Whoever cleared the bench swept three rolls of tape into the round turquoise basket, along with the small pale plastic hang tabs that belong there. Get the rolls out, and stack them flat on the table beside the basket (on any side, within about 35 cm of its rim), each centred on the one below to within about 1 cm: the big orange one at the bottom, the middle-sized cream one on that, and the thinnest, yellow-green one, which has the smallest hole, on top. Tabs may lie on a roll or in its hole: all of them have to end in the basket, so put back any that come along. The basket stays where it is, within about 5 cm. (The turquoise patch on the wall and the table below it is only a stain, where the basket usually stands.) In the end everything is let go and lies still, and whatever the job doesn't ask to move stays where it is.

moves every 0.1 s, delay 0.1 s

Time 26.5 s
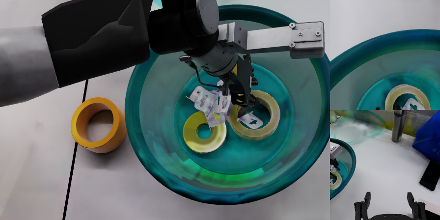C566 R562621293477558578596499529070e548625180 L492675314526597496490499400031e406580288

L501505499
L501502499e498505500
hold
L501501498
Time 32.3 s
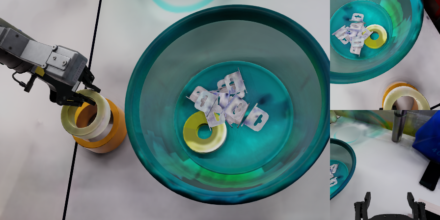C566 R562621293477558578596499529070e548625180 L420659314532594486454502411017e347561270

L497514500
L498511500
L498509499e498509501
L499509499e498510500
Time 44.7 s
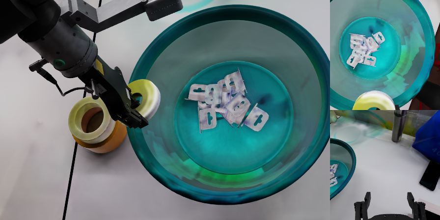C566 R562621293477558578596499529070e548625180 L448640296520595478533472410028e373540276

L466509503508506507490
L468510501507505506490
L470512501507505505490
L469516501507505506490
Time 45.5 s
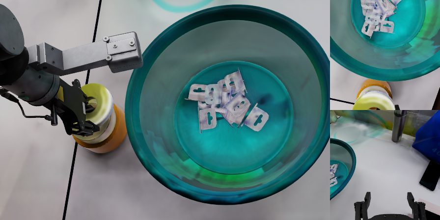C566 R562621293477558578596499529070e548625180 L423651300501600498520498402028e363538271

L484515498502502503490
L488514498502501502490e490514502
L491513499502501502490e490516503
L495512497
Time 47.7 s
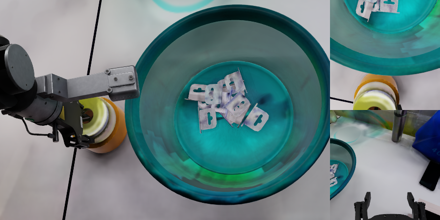C566 R562621293477558578596499529070e548625180 L415662299496600503515504401037e357549273

L503466500
L503458500
L503454501
L503454502
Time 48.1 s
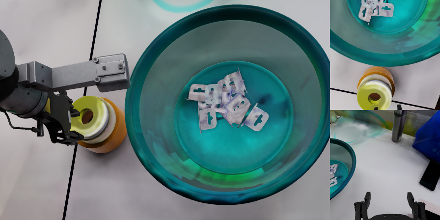C566 R562621293477558578596499529070e548625180 L415650298495600502515502401037e356542269

L502472503
L501489503e502490494
Le502495498
hold
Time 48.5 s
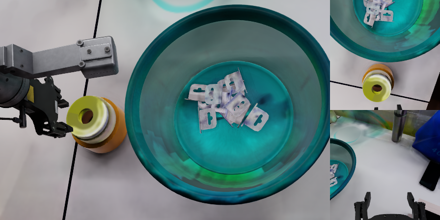C566 R562621293477558578596499529070e548625180 L416640299496600503516503401037e355537265

hold
hold
hold
hold
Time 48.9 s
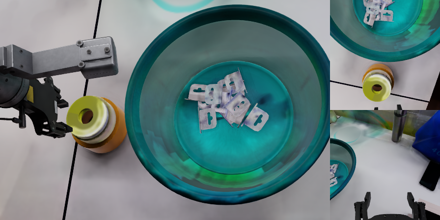C566 R562621293477558578596499529070e548625180 L416640299496600503515504401037e355536265

hold
hold
hold
hold
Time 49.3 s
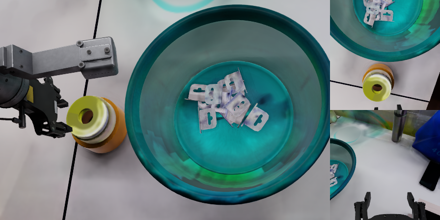C566 R562621293477558578596499529070e548625180 L416640299496600503515504401037e356536265

hold
hold
hold
hold
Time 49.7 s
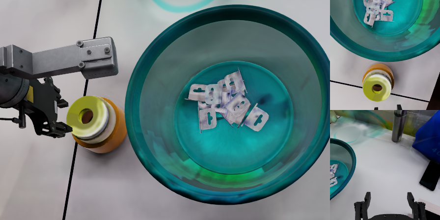C566 R562621293477558578596499529070e548625180 L416640299496600503515504401037e356536265

done
